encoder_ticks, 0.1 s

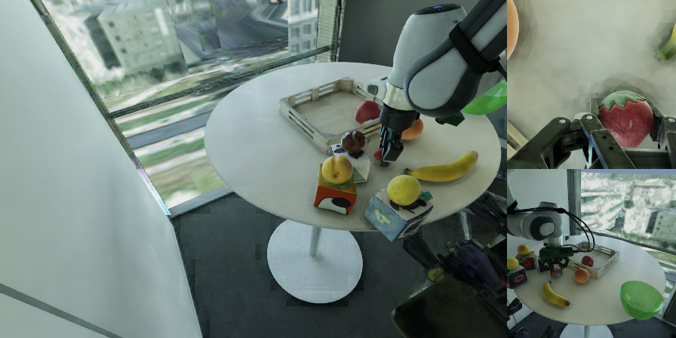R joints -3 23 6 -139 -7 162 -42, 482 36 17, 0 0 -100, -79 62 0, 46. Camera 156 509 496, 68 -22 -70, -41 -91 -12
2014,2314,2112,462,1970,3895,1573,46

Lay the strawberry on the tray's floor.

2015,2315,2112,461,1968,3897,1580,6
